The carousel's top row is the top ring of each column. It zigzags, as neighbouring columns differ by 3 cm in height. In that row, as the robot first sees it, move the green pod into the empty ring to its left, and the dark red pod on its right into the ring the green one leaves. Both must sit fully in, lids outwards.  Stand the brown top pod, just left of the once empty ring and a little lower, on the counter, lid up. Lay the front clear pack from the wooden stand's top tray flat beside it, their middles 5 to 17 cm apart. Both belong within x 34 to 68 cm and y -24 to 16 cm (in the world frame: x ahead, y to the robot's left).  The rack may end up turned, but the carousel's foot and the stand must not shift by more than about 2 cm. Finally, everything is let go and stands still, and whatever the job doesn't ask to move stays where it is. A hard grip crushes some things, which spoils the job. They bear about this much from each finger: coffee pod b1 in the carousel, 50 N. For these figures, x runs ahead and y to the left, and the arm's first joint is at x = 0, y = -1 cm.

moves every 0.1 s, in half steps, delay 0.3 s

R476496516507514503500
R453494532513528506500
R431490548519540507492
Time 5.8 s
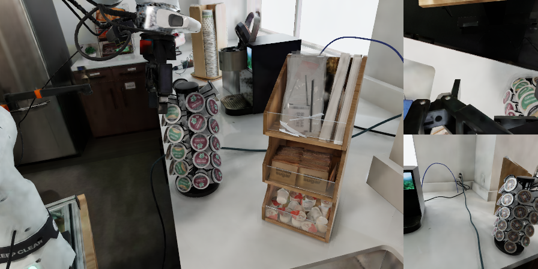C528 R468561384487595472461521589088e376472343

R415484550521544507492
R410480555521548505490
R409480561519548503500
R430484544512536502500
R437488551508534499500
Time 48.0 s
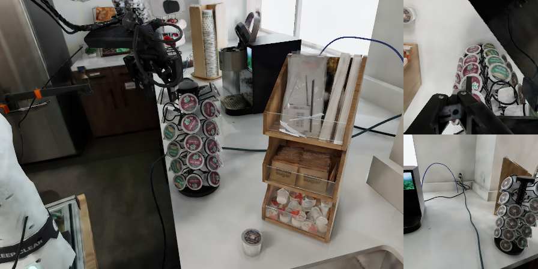C528 R472555393507599510412502547063e363479327

R529504516520472497500
R529504518522472496500
R521502519518480499500
R519500519516482499500
R517500519516484499500
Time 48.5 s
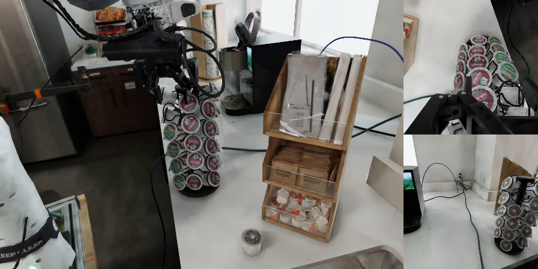C528 R479557391507598521403501525063e368479323

R520498521518482501500
R521498519518482501500
R523498519518482501500
R519496519514488500500
R513496520510492500500
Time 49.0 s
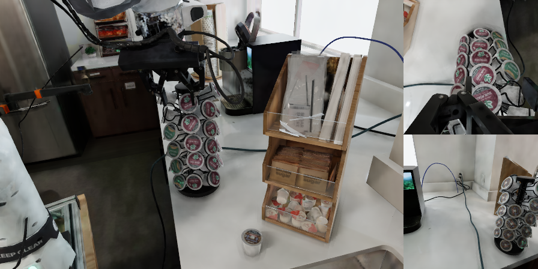C528 R482558390505596529401501514063e371479320

R509494521508496501500
R506494521508498501500
R505494519509500503500
R505494519509500503500
R505496515506500501500
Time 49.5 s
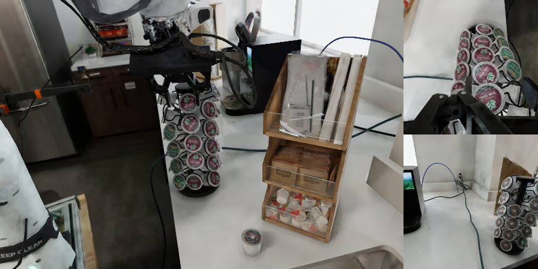C528 R484558390504594533400501507063e374478320

R506498509
R503500504
hold
hold
hold
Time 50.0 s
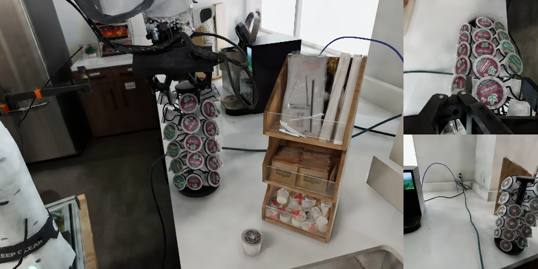C528 R485557393503593536400500507063e375478319

hold
R500508514500502500500
R500516524500504500500
R499524533
R497528533
R497528529496506501500
R496524523496506501500
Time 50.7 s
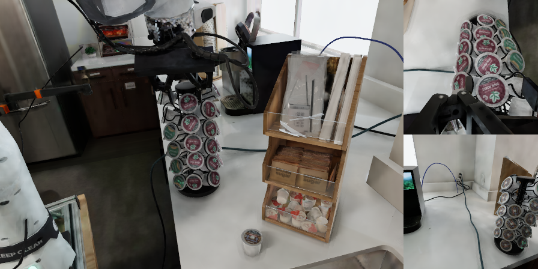C528 R485558394503593537400501507063e376477320

R495522519498506500500
R492516515
R492516515
R492516515
R492514515
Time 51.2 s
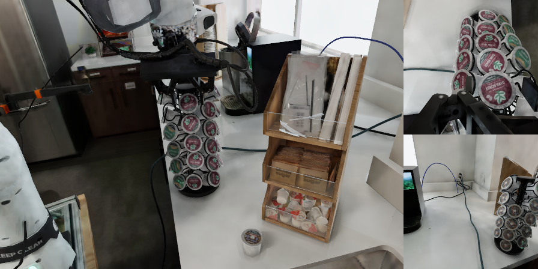C528 R486561399504593536400501508063e380476322

R492512511
R491510508
R491508506
R490506504
R492504503
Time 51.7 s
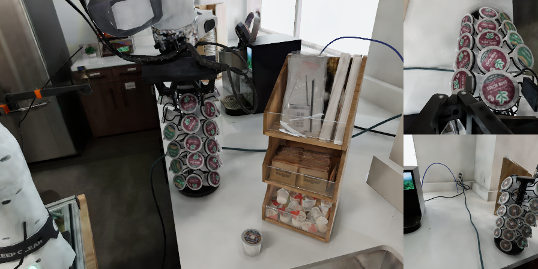C528 R486563401504593537400501508063e381476323

R494502499
R497500496
R499500494
R499498494
R499498494
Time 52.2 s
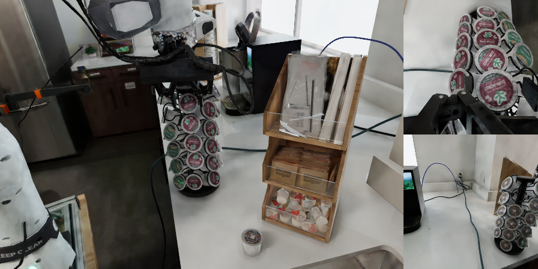C528 R486564402504593536400500510063e381475323

R497498496
hold
hold
hold
hold
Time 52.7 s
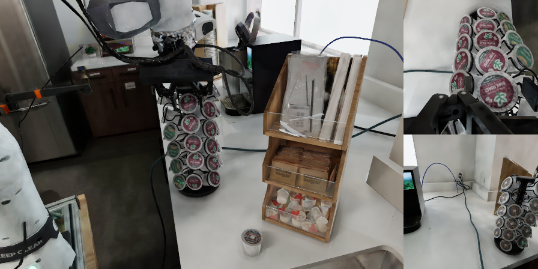C528 R486564401504593536401500510063e380475323

hold
hold
hold
R502500500498500500478
R502500500498500500478
R502500500498500500482
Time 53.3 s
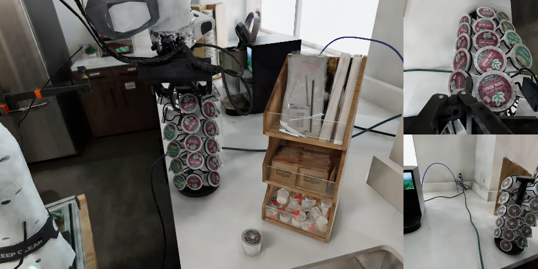C528 R485564401504593536401501510063e380476323

R502500498498500500491
R502500500498500500492
R502500498498500500492
hold
hold
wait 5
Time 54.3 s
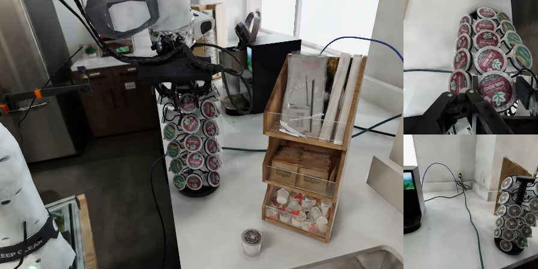C528 R485564401505593536401501510049e380476323

hold
R501496492
R501490484
R501482469
R500474460
R496468448
R495462442
R491458435504496501490
R491456433506494501490
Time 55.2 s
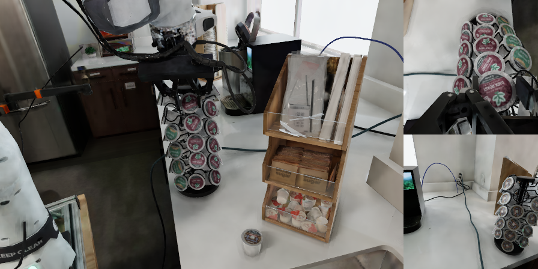C528 R487562397505594534401501511049e378476323

R468472451506508499490
R445490472506520499490
R422506494506532497490
R408516507504538497490
R406520519505542495490
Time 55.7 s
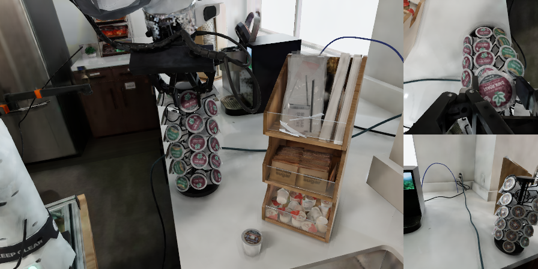C528 R487556387505594533401500514049e374478320

R411520527505544493490
R439516522507532491490
R448516529509530490490
R456514531509530492490
R461514537509528494490
